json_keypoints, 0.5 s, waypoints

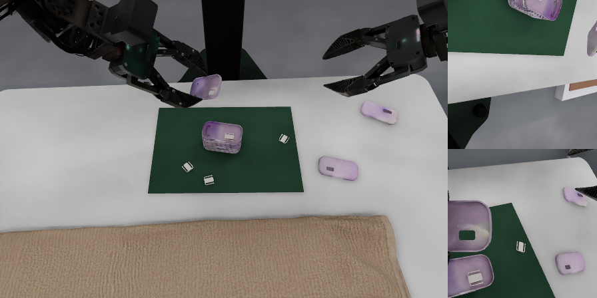R 366 -56 160, -10 70 -70, 89 -26 -38, 47. L 327 199 148, -26 -71 -65, -95 8 29, 60. Camera 715 -23 559, -47 1 -88, 4 100 -1
{"right": {"points": [377.1, -140.0, 244.1, 336.0, -47.0, 172.2, 395.3, -64.1, 147.1]}, "left": {"points": [357.5, 284.7, 225.9, 288.6, 202.2, 159.3, 364.6, 196.0, 136.0]}}

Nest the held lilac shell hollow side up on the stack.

{"right": {"points": [401.2, -90.3, 223.8, 368.9, -57.1, 109.6, 423.1, -71.3, 104.0]}, "left": {"points": [354.3, 365.5, 204.9, 296.8, 341.7, 94.8, 373.7, 319.6, 88.6]}}
